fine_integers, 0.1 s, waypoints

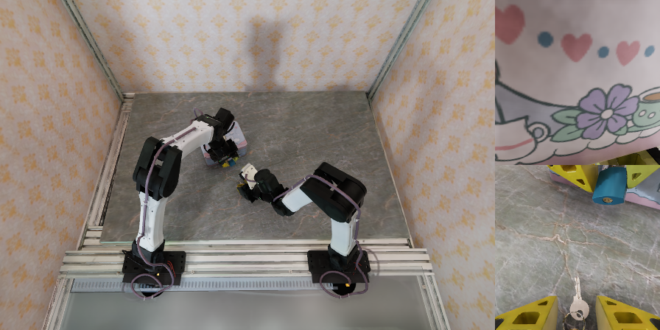R 287 11 15, 54 61 -58, 72 -69 -4, 24. L 369 60 48, 1 -30 -95, 40 -87 28, 23. Camera -162 6 963, 49 -1 -87, -1 -100 1
28673,1138,1507,-22942,-9546,-11603,2416,36928,6045,4845,27807,5862,-703,2312

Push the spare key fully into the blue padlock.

28822,1170,998,-23032,-9437,-11920,2488,36904,6092,4876,27780,5814,-739,0
